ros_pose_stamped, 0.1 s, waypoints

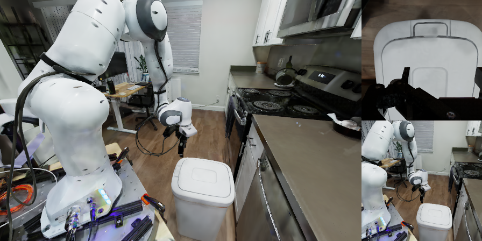R 445 94 -164, 0 0 -100, 77 64 0, 86. Camera 35 -416 401, 54 70 -46, 79 -61 0
pose: {position: {x: 0.4454, y: 0.0943, z: -0.1636}, orientation: {x: -0.424, y: -0.906, z: -0.001, w: 0.002}}
gripper: {position: 0.0864}

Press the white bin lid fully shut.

finished: true
